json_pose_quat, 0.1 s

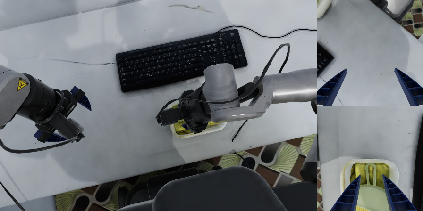R 263 -78 64, -1 26 -97, 100 5 1, 44. L 309 234 155, -26 -22 -94, -64 77 0, 101. Camera 184 20 924, 15 -4 -99, -22 -97 0
{"right": {"position": [0.263, -0.078, 0.064], "rotation": [0.093, -0.683, -0.719, -0.092], "gripper": 0.044}, "left": {"position": [0.309, 0.234, 0.155], "rotation": [0.161, 0.335, -0.926, 0.059], "gripper": 0.101}}

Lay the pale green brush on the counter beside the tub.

{"right": {"position": [0.262, -0.077, 0.052], "rotation": [0.090, -0.683, -0.719, -0.089], "gripper": 0.000}, "left": {"position": [0.309, 0.233, 0.155], "gripper": 0.102}}
